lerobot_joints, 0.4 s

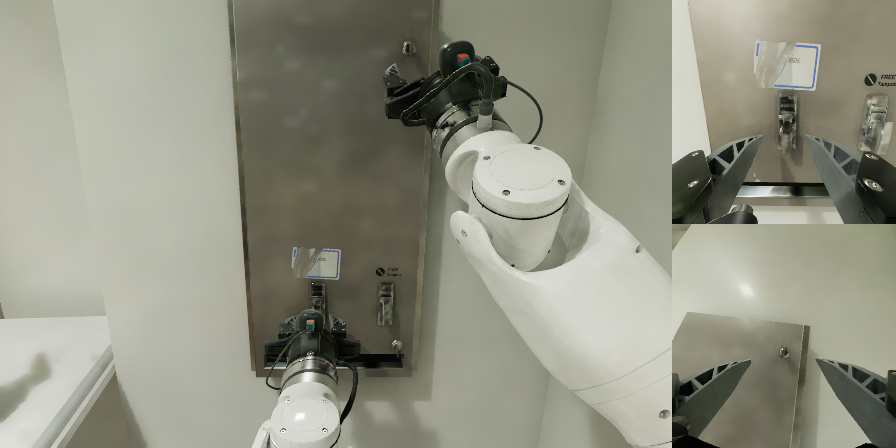R joints 8 -75 42 -60 45 20 -22, 726 -80 573, 88 14 46, 6 -98 18, 78. L joints 41 -91 -68 -75 -18 30 26, 774 81 160, 100 0 0, 0 -100 0, 50. Camera 84 41 550, 96 0 -30, 0 -100 0
{"right_j1.pos": 7.6, "right_j2.pos": -74.8, "right_j3.pos": 41.8, "right_j4.pos": -60.5, "right_j5.pos": 45.3, "right_j6.pos": 20.3, "right_j7.pos": -21.9, "right_grip.pos": 99, "left_j1.pos": 40.8, "left_j2.pos": -90.8, "left_j3.pos": -67.9, "left_j4.pos": -75.0, "left_j5.pos": -17.6, "left_j6.pos": 29.9, "left_j7.pos": 25.5, "left_grip.pos": 64}

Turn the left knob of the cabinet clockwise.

{"right_j1.pos": 7.3, "right_j2.pos": -74.8, "right_j3.pos": 41.8, "right_j4.pos": -60.8, "right_j5.pos": 45.4, "right_j6.pos": 20.5, "right_j7.pos": -22.1, "right_grip.pos": 100, "left_j1.pos": 38.9, "left_j2.pos": -91.3, "left_j3.pos": -67.8, "left_j4.pos": -71.4, "left_j5.pos": -17.6, "left_j6.pos": 28.1, "left_j7.pos": 24.9, "left_grip.pos": 60}
